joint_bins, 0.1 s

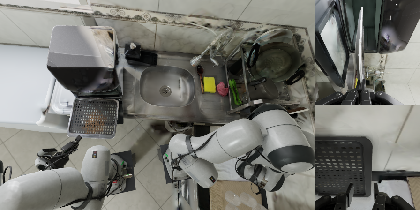R joints -58 34 -56 -140 -54 214 61, -121 -779 89, -11 -58 -80, -98 20 -1, 40. L joints 76 22 13 -150 -45 81 88, 192 345 155, 70 -72 0, -1 -1 100, 4. Camera 97 -13 1014, 25 -12 -96, -16 -98 8

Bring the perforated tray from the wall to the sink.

128 128 129 128 129 128 127 113 126 128 130 128 128 127 129 1
